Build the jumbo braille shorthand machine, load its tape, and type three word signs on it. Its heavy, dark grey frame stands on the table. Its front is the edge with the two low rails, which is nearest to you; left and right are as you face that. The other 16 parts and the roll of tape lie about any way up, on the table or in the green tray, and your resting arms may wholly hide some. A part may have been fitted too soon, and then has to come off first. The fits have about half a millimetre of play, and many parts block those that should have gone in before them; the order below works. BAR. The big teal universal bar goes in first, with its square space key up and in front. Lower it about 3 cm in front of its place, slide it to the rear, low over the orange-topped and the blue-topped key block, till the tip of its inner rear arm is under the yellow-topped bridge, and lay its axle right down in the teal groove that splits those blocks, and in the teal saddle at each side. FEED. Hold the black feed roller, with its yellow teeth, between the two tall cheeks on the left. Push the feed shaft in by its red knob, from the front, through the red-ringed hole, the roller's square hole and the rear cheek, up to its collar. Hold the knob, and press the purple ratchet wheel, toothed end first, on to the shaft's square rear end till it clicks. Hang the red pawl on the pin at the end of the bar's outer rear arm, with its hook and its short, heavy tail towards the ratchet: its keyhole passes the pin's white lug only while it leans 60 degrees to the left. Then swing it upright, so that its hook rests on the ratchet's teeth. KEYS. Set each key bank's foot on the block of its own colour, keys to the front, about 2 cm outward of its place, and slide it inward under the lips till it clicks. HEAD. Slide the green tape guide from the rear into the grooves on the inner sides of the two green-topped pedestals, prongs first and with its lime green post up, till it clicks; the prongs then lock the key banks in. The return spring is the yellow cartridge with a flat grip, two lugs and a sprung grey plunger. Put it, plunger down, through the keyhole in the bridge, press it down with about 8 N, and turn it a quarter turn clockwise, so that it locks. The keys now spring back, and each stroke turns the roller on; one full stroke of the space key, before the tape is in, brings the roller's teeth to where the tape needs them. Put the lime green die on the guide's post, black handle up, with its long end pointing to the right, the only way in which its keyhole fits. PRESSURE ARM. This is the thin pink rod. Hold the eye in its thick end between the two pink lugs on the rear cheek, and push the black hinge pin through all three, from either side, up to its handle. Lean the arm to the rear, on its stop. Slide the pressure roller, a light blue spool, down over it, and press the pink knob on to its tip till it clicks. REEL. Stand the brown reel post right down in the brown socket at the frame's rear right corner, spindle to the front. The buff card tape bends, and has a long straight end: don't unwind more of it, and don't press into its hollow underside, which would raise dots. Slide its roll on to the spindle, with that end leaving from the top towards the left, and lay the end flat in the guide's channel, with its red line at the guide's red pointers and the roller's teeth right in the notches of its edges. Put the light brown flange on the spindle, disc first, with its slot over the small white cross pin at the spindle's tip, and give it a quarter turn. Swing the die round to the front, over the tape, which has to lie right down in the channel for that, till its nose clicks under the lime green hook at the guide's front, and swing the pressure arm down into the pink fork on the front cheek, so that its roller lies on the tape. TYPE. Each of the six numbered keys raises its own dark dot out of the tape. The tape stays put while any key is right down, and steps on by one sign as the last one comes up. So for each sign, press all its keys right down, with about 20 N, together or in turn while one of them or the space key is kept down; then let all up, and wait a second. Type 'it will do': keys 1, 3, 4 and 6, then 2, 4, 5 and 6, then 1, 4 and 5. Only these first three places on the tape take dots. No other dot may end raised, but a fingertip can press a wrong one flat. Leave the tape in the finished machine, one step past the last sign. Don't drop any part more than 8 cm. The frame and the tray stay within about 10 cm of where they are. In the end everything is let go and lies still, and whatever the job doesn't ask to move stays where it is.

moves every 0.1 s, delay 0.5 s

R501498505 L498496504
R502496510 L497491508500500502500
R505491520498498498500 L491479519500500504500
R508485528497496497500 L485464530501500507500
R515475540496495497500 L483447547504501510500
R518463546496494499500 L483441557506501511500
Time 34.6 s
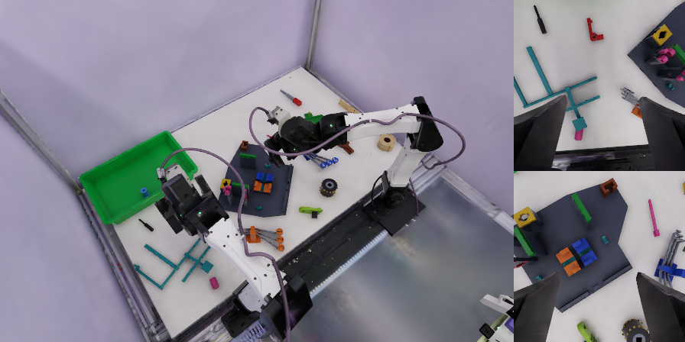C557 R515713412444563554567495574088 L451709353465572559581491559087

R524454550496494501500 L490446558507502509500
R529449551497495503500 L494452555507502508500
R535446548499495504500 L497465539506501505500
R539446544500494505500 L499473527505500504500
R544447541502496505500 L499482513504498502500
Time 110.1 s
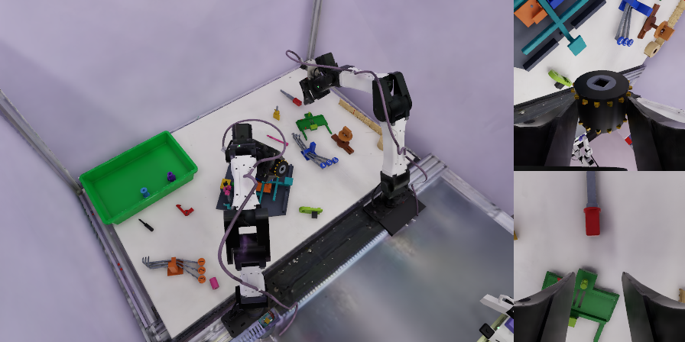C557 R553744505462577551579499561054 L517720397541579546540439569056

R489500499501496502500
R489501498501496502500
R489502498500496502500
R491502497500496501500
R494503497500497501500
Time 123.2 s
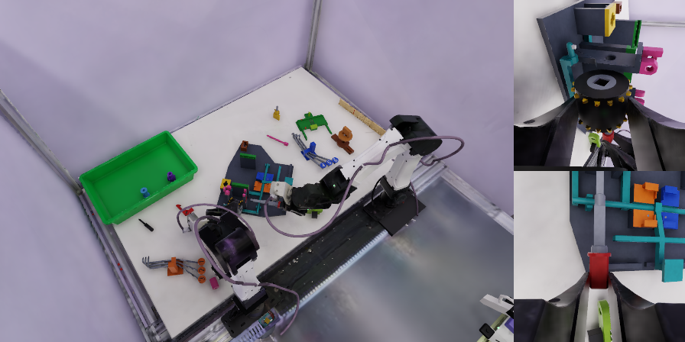C557 R521747377433568530516474595020 L480750377503529596508405529056

L497494510502497502490
L497494509502498502490
L497494508502499502490
L497494508502499502490
L497494508502499502490
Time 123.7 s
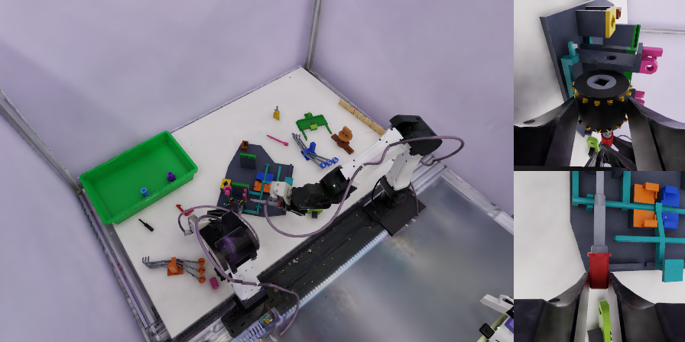C557 R521747377433568530516474595020 L480750377498529596507405529056

L497494509502499502490
L497494508502499502490
L497494508502499502490
L497494508502499502490
L497494508502499502490
L497494508502499502490
L497494508502499502490
L497496502501501503490
L497498496501504504490
L496497497501504504490
L496497498501504504490
L496496500501503503490
L495495502501503503490
L494494503501502503490
L494493504502502504490
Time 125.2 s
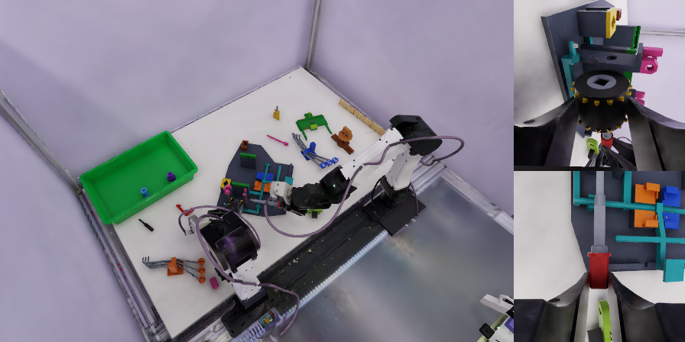C557 R521747377433568530516474595020 L480750377497529596506405529056

L494492505503501504490
L494491505503501504490
L494492505503501504490
L494492505503501504490
L495492504503501504490
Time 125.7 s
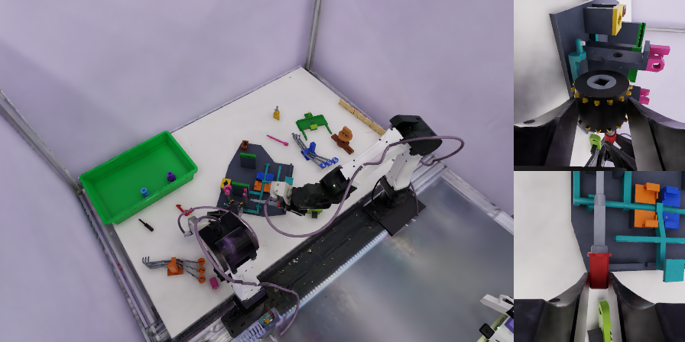C557 R521747377433568530516474595020 L480751376500531595507405531056

L496494502502501503490
L498496500
L499498500
hold
hold
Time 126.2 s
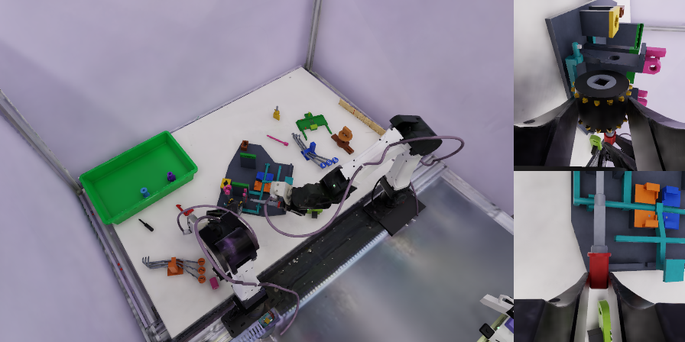C557 R521747377433568530516474595020 L479750377500530595509405530056

hold
L500501502
L502500503
L501500504
L501500505500498499490
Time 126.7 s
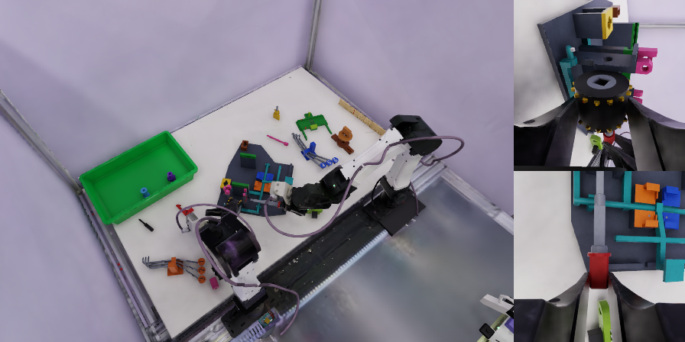C557 R521747377433568530516474595020 L479749377500528596511405528056

L499501505499497499490
L499501506500496499490
L499501505500495499490
L500501505500495498490
L500500504500494498490
L500500504500494498490
L500500503500494499490
L500500503501494499490
L500500503501493499490
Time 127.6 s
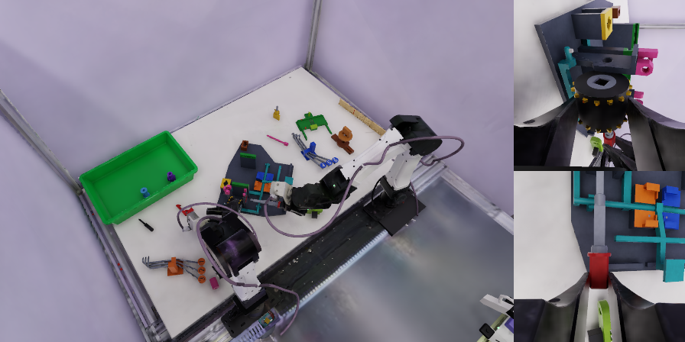C557 R521747377433568530516474595020 L479749378499529596512405529056

L500500504501493499490
L500500504501493499490
L500499505501494499490
L501499505501493499490
L501499505501493499490
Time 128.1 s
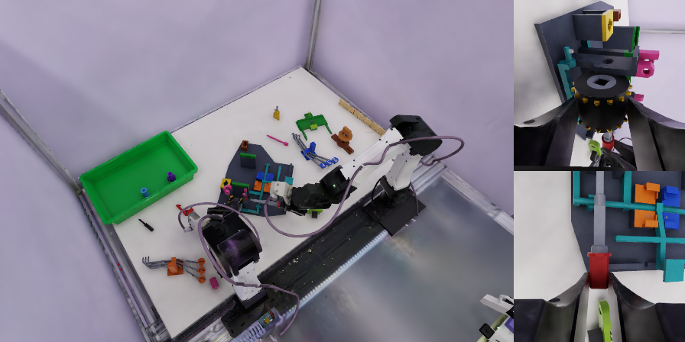C557 R521747377433568530516474595020 L480749379497529596510405529056

L501499505501493499490
L500498504502493499490
L499498502502495499490
L499499501502496498490
L499499499501497498490
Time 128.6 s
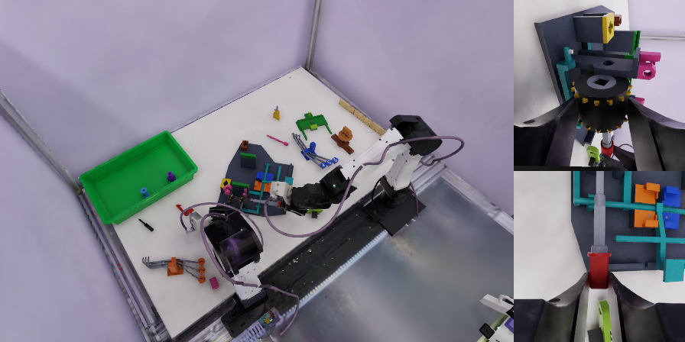C557 R521747377433568530516474595020 L480749380492530595509405531056

L500499499501497498490
L500499499501497498490
L500499499501497499490
hold
L499502498
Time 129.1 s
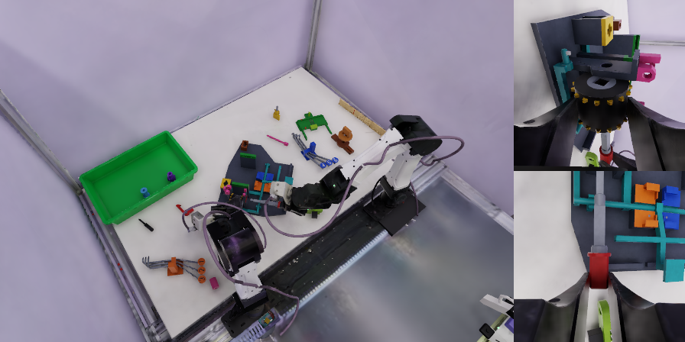C557 R521747377433568530516474595020 L481749382489530595509405531056

L499502498
L500503499
L500503499
L501503499
R499500500 L501502504
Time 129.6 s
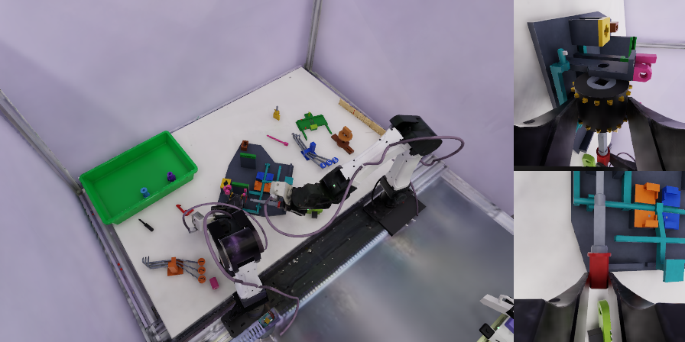C557 R521747377433568530516474595020 L481748382487528595507405529056

R497499500 L503502509499502500490
R496499500 L503503514
R495498500499500500490 L504503518499501499490
R494498500 L504501518
R493498499 L503499515
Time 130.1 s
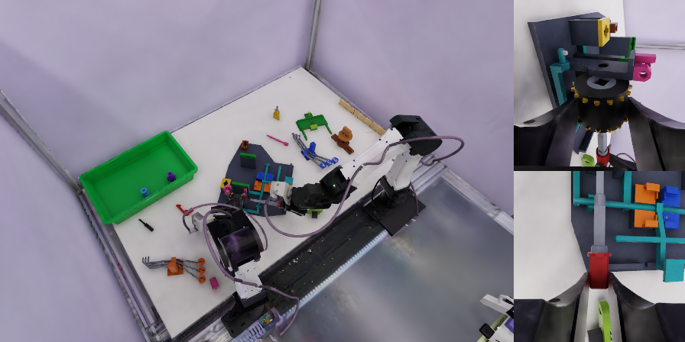C557 R521747377433568530516474595020 L481748382486528595507405529056

R493499499498499500490 L501499510
R494500498 L501500507
R495502498 L502500506
R496502496 L501500506
R496502496 L501499506
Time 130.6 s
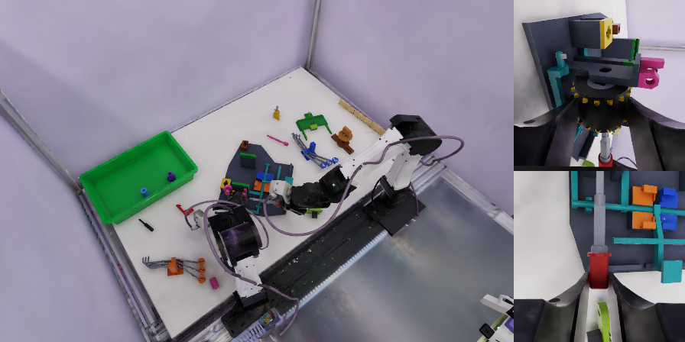C557 R520746377432567530517475595020 L482750385486529595507405530056

R496502496 L501498506
R497502496 L501498505
R497502496 L501499503
R499503498 L501499502
R500502499
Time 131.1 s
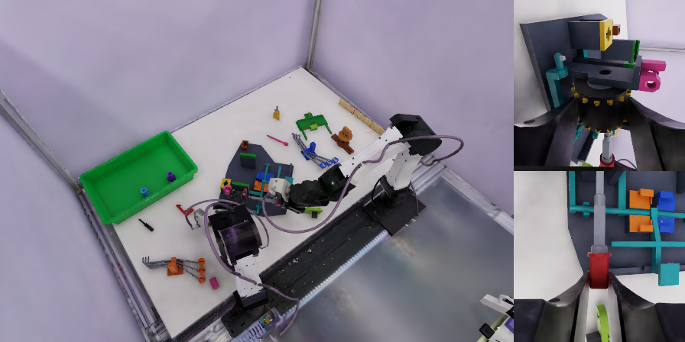C557 R519746378432567530518476595020 L482750386485529594507405531056

hold
hold
hold
hold
R498500500
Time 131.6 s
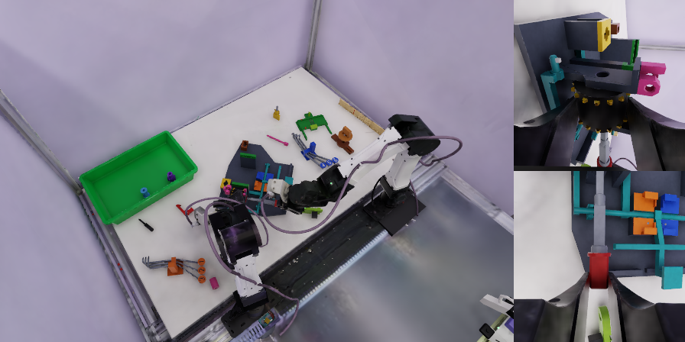C557 R518746377432568528516476596020 L482750387487529595507405530056

R496500501
R494500501
R493500502
R492500502
R492500503
R491500502499500501490
R491500502
R488500502
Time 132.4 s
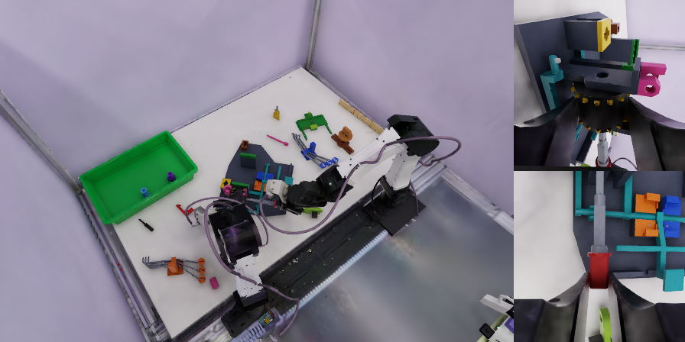C557 R518746377432568528516476596020 L482750388487530595506405531056

R485499502
R482499503
R482498503
R485499502
R489499502
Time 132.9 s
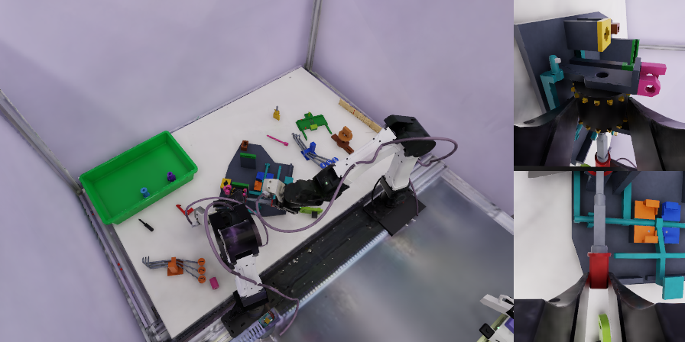C557 R515747378432568528516476596020 L482750388487530595506405531056

R492499501
R493499501
R494499501
R496499501
R498500501
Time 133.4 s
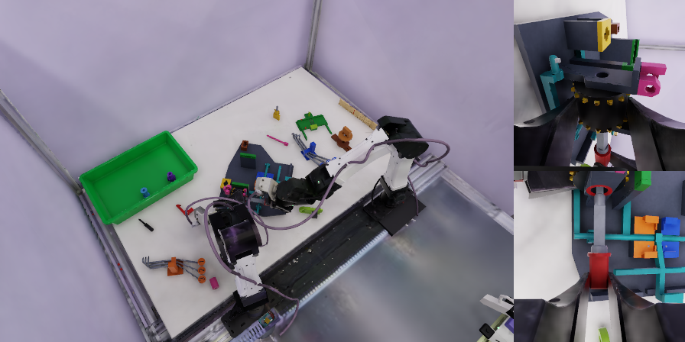C557 R509747379432568528516477596020 L482750388487530595506405531056

hold
hold
hold
hold
hold
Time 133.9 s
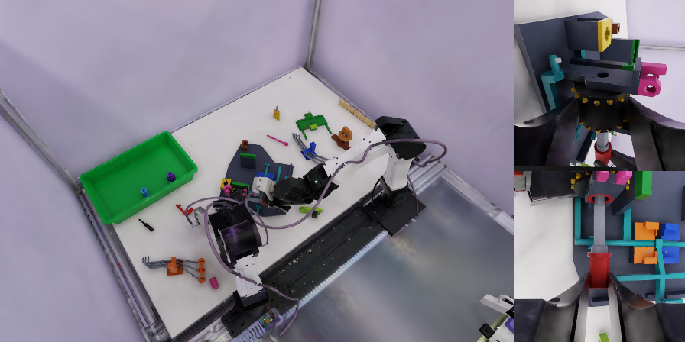C557 R507747379432568528516477596020 L482750388487530595506405531056

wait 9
R500501501
R499501501
R498501501
R498501501500500501490
R498500501
hold
R499500500
hold
R499500499499500501490
R499501499
R500502499
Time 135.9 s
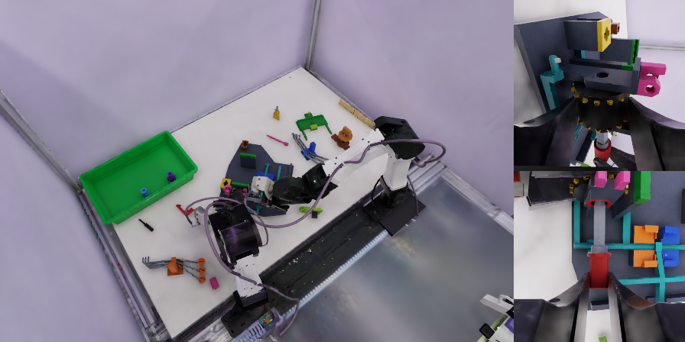C557 R506747380431567528516477596020 L482750388487530595506405531056

R500502501
R500503502500501500490
R501501501
R501500500502501501490
R501498499501500501490
R501497498
R501498497
R501499496500499501490
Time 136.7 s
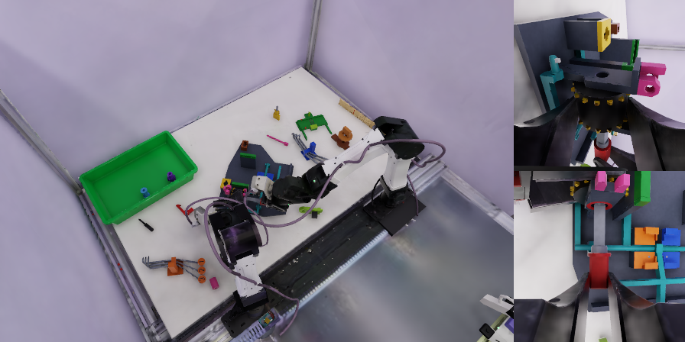C557 R506747380431567527516478596020 L482750388487530595506405531056

R501500499500500500490
R502501501501501500490
R501501501
R500501501
R499501501501501502490
R497500502
R498500502
R499500502
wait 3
R500499501
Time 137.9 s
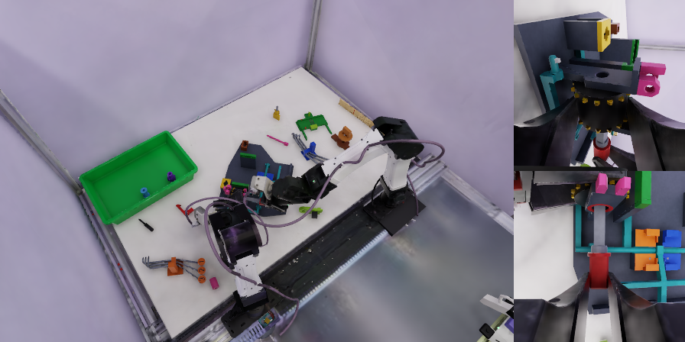C557 R505747380430567527517478596020 L482750388487530595506405531056

R500498501500500500490
hold
hold
R500499500
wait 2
R500500500
R499500500
hold
R499499500500500501490
R498498499
R498500499
R499501499
R499501500
R499502502
R499500501
R499499500501501501490
R499498497
R498497497500500501490
R498497497
R498498496499499501490
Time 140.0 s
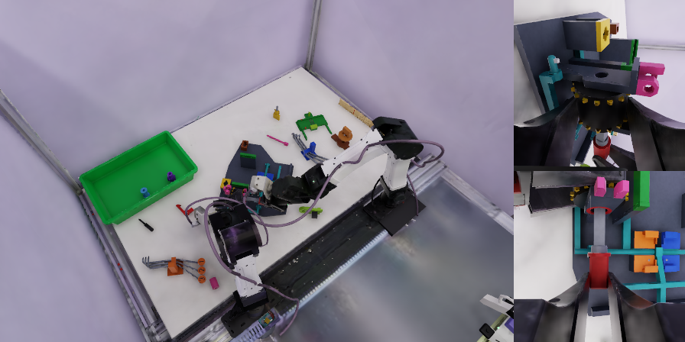C557 R505747380430566527517478596020 L482750388487529595506405530056

R498499498499500501490
R498500501500501501490
R498500501
R497500501
R495500501500501502490
R494500501500501503490
R494500501500501503490
R496499501
R497499501
R497499501
R497499501
R498499501
R498499501
R498499501
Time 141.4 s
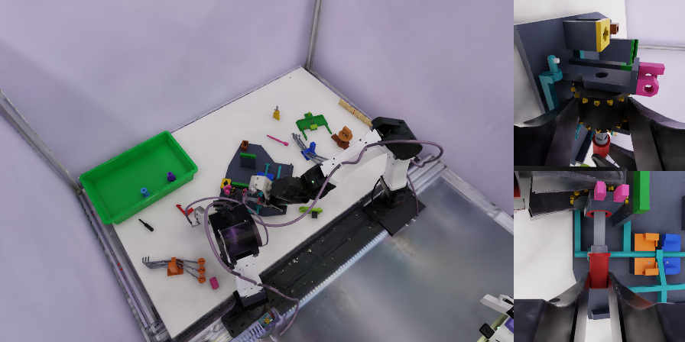C557 R504747380429565527517478596020 L482750388487529595506405530056

hold
R499499501
R499498501
hold
hold
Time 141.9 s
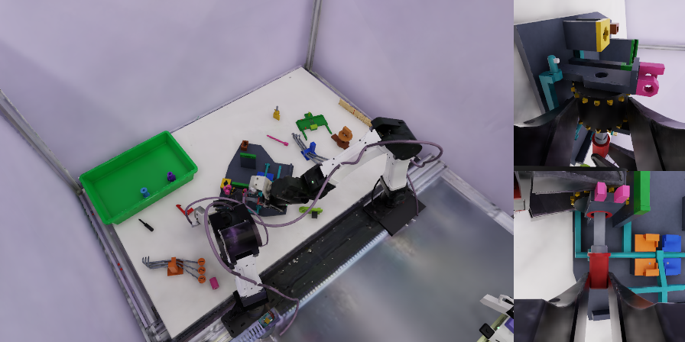C557 R504747380429565527517478596020 L482750388487529595506405530056

R497499501500500500490
R495499500500500498490
R492499501500500497490
R489498500500499496490
R488497500500499496490
R489497500500499495490
R495498499499499495490
R499499498499498495490
R503499497499498496490
R504499497499498496490
R504499497499498496490
R504499497499498496490
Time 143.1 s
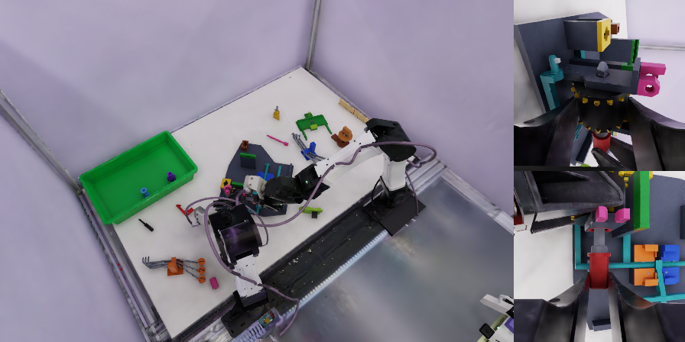C557 R499747381430565529518477596020 L482750388487529595506405531056

R504499498499498496490
R504500497499498497490
R503501498499499497490
R503501498
R503501499
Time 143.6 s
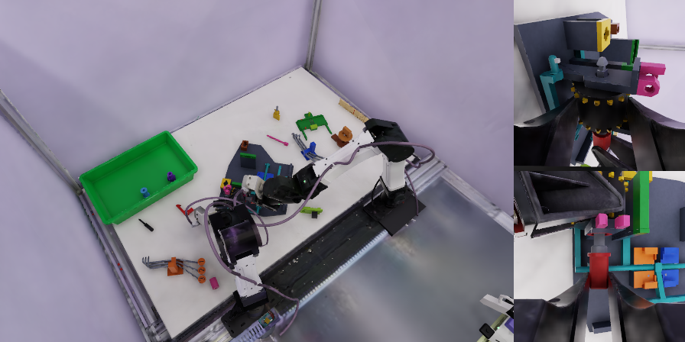C557 R498747381430566529518477596020 L482750388487529595506405530056

R503502499
R502502500
R502502500
R502502500
R502502500
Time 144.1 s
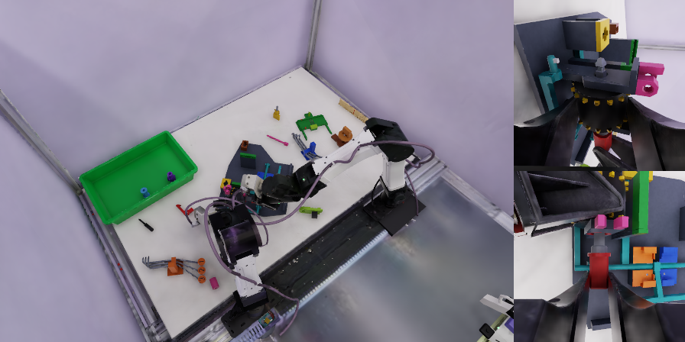C557 R499746381432567528517477596020 L482749388487529595506405530056

R502502500
R502502500
R502502500
R502502500
R497501501 L499500500500500500517
R492500502500500501490 L499500500500500500517
R487500503 L499500500500500500516
R482500502501499502490
R480499501500499503490
R481497501500499504490
R483496501500500505490
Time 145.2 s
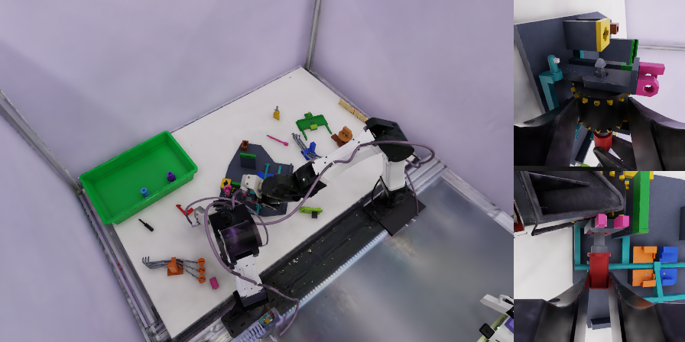C557 R499746381432568528516477596020 L482750388487529595506405530063

R483494501501500505490
R485494500501500505490
R486494500501500505490
R487494500501500505490
R487494501501500505490
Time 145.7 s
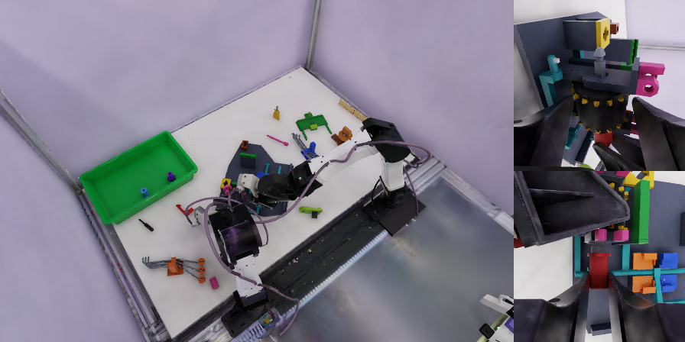C557 R496746381432568527516477596020 L482750388487529595506405530071

R487494501501500505490
R488494501500500505490
R489495500500500505490
R489495500500500505490
R489495499500500505490
R489495499500500505490
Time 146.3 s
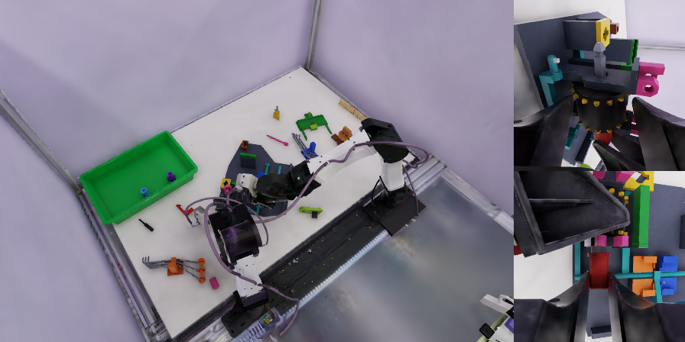C557 R495746382432568527516477596020 L482750388487529595506405530071

R489495499500500505490
R489495499500500505490
R489495499500500505490
R489495499500501505490
R489495499500501505490
R489495500499501505490
R489494500499501505490
R489494499499500505490
R495497497499500503490
R500500496499499500490
R500500496
